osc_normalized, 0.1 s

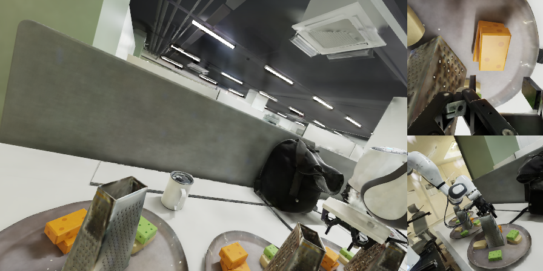R 522 -213 102, 9 -36 -93, 98 22 1, 60. Camera 312 513 346, 88 -45 -16, -37 -86 36

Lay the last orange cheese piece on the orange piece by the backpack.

[0.000, -0.001, 0.093, 0.000, 0.000, 0.000, -0.35]
